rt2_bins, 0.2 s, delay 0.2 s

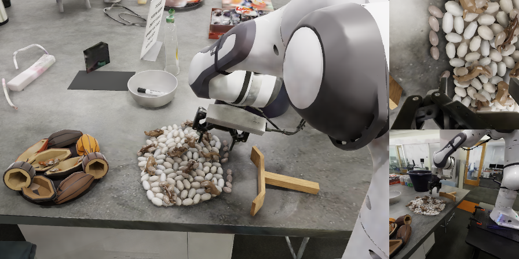R 559 137 81, 2 22 -98, 11 97 22, 82. Camera -124 199 717, 76 -1 -65, 0 -100 1

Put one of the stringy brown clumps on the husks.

0 130 129 121 128 128 128 35
